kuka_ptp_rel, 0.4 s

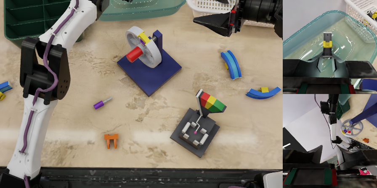R joints 3 93 82 -22 -58 83, 387 -120 317, 39 87 -29, -46 -9 -88, 54. L joints -19 153 134 -8 19 10, 649 35 71, 69 -57 -44, -64 -77 -1, 30. Camera -2 -2 848, 33 1 -94, 1 -100 -1

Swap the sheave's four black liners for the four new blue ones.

R: GRIP(54.0)
L: PTP_REL {A1 -0.02, A2 0.69, A3 -0.21, A4 -0.09, A5 -0.08, A6 0.03}
L: GRIP(15.5)
